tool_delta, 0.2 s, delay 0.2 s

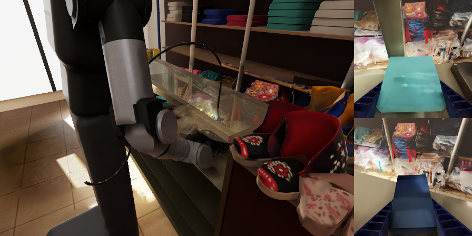R 217 526 728, 57 29 77, 81 0 -59, 61. L -95 526 1218, 85 30 43, 45 -1 -89, 90. Camera 553, 0 49 87, 100 0 0

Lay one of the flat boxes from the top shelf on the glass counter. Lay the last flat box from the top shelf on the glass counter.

R493499477500500500459 L495500482500500500460
